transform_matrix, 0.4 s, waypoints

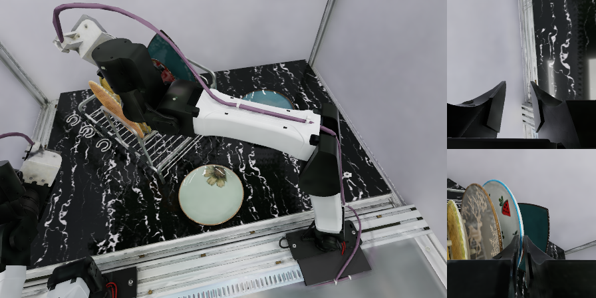R 370 89 386, 98 16 -6, 17 -80 58, 5. L 186 412 200, 72 43 -54, -7 -74 -67, 36. Camera -120 2 716, 56 -11 -82, -20 -98 0
right matrix: -0.046 0.170 0.984 0.370 0.584 -0.795 0.165 0.089 0.811 0.582 -0.062 0.386; gripper: 0.005
left matrix: 0.687 -0.066 0.723 0.186 -0.523 -0.736 0.430 0.412 0.503 -0.674 -0.541 0.200; gripper: 0.036

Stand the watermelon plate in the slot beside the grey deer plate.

right matrix: -0.091 0.144 0.985 0.350 0.575 -0.800 0.170 0.087 0.813 0.582 -0.009 0.391; gripper: 0.000
left matrix: 0.690 -0.071 0.720 0.186 -0.524 -0.735 0.430 0.411 0.499 -0.674 -0.545 0.200
